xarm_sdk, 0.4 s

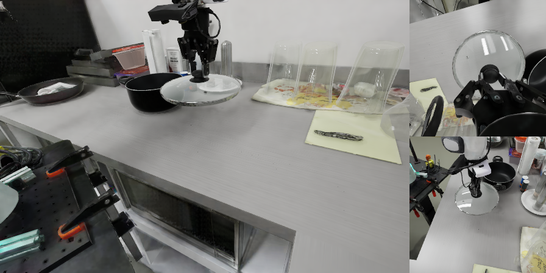R 556 32 189, -1 3 -100, -13 99 3, 46. Camera 192 -449 350, 51 67 -54, 76 -64 -8
arm.set_servo_cartesian([556.1, 32.2, 189.4, 178.5, -0.1, -172.5])
arm.set_gripper_position(442)

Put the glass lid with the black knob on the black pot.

arm.set_servo_cartesian([550.5, 90.6, 204.4, 179.9, -0.1, -168.5])
arm.set_gripper_position(55)
